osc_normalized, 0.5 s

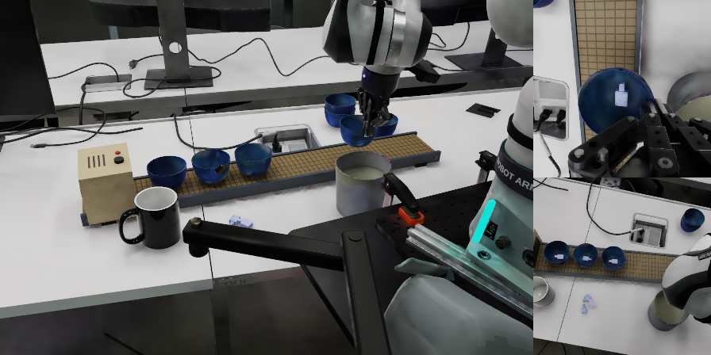R 478 -47 141, 17 -1 -99, -98 6 -17, 4. Camera -384 528 667, 79 -30 -54, -36 -93 0

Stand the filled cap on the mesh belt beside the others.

[0.117, 0.426, -0.100, 0.000, 0.000, 0.000, 1.00]
